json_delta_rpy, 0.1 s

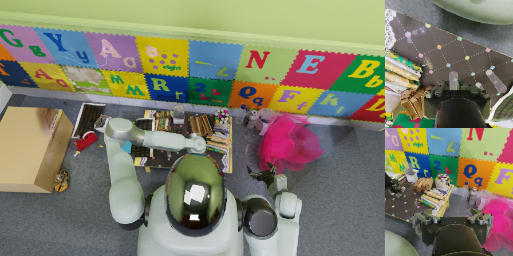R 299 -323 214, 78 22 -58, 27 -96 1, 102. L 433 23 75, 35 11 -93, -31 95 -1, 21. Camera -116 13 1342, 48 0 -88, 3 -100 2

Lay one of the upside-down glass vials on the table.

{"left": {"position": {"x": 0.4, "y": -1.2, "z": -9.9}, "rotation": {"roll": 0.5, "pitch": -1.9, "yaw": -2.2}, "grip": 0.08}}
